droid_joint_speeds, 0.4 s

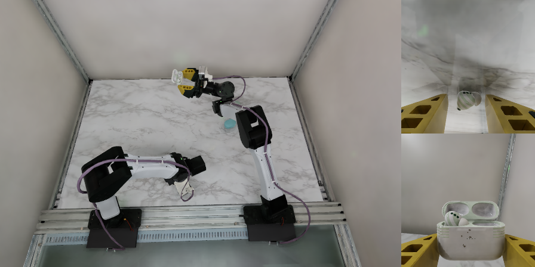R joints 22 143 101 80 -60 25, 488 40 266, 6 95 32, 98 -11 16, 58. L joints -64 103 56 -46 -25 81, 184 84 13, 36 22 -91, -55 84 -2, 34. Camera -147 -17 938, 50 -2 -87, -3 -100 1

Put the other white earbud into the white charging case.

[0.00, 0.00, 0.00, 0.00, 0.00, 0.00, 0.82, 0.01, 0.03, -0.02, 0.04, -0.01, 0.00, 0.68]
